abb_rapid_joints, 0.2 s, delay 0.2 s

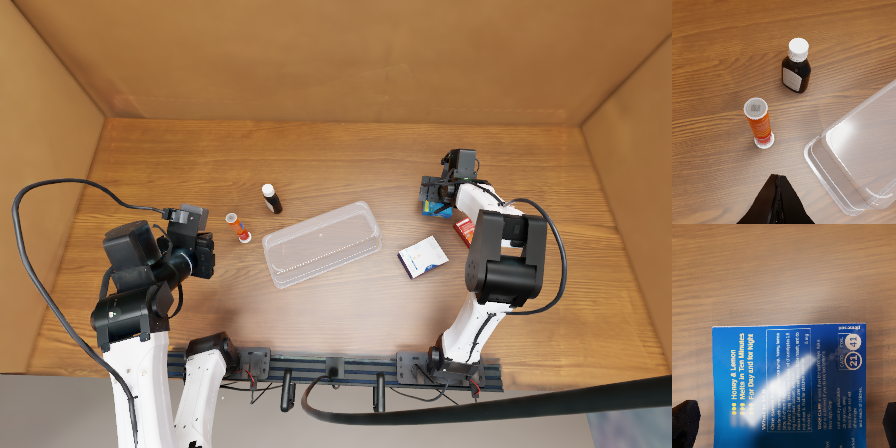R joints -5 115 71 -18 0 2, 469 -295 46, 50 -4 -86, -10 -99 -1, 89. L joints 16 41 52 -55 20 18, 228 254 259, 72 -14 -68, -19 -98 0, 0. Camera -8 -21 874, 41 3 -91, 3 -100 -2
T_ROB_R: MoveAbsJ [-5.4,114.8,70.9,-18.2,-0.4,2.3], vmax, fine, tool0;
T_ROB_R: g_MoveTo 88.5;
T_ROB_L: MoveAbsJ [16.4,41.5,52.0,-55.1,20.3,18.4], vmax, fine, tool0;
T_ROB_L: g_MoveTo 0.0;

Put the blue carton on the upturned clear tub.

T_ROB_R: MoveAbsJ [-5.2,117.0,70.1,-17.7,-0.2,2.4], vmax, fine, tool0;
T_ROB_R: g_MoveTo 89.4;
